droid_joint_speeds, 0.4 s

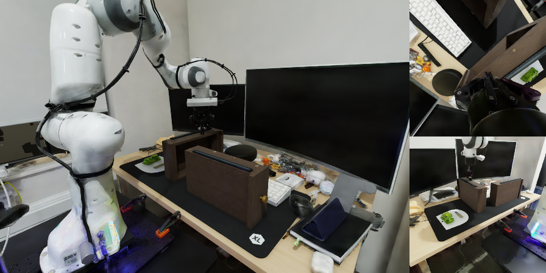R joints 14 9 -4 -120 0 129 -32, 564 96 207, 0 0 -100, -65 76 0, 6. Camera -164 -589 488, 70 65 -29, 67 -74 -3

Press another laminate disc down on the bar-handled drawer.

[0.00, 0.00, 0.00, -0.01, 0.00, 0.01, 0.00, 1.00]
